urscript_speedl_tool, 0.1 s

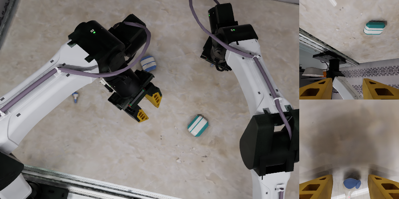R 209 766 326, 13 97 23, 88 0 -48, 37. L -3 602 124, 50 76 -42, 65 -1 76, 29. Camera 779, -1 97 24, 100 1 0

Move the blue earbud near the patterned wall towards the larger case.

speedl(in_tool([0.003, 0.008, 0.012, -0.06, -0.03, 0.02]), a=5) # right
rq_move(156) # right
speedl(in_tool([0.000, 0.000, 0.000, 0.00, 0.00, 0.00]), a=5) # left
rq_move(179) # left
